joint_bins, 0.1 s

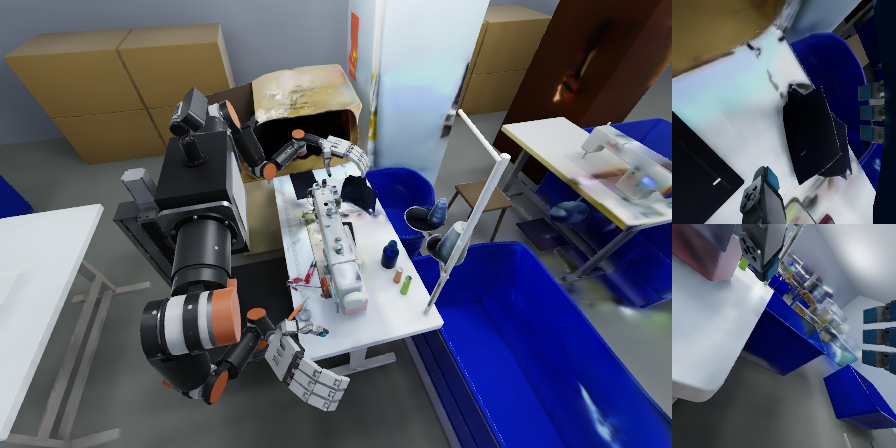R joints 85 -86 30 69 -98 -130 -31, 274 -481 109, 79 0 -62, 1 100 1, 142, tips -102 -34 150, -164 -201 127, -135 -219 125, -105 -237 123. L joints -104 -90 -131 88 -72 -77 -97, 546 384 110, 1 2 -100, 100 -8 1, 143, tips -105 36 147, -156 203 128, -126 220 127, -94 234 127. Camera 230 -777 1038, 16 65 -74, 97 -24 0

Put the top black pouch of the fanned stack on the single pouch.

128 128 128 128 128 128 128 254 128 128 128 128 128 128 128 128 128 128 128 128 130 123 134 133 139 140 137 251 128 128 128 128 128 128 128 128 128 128 128 128
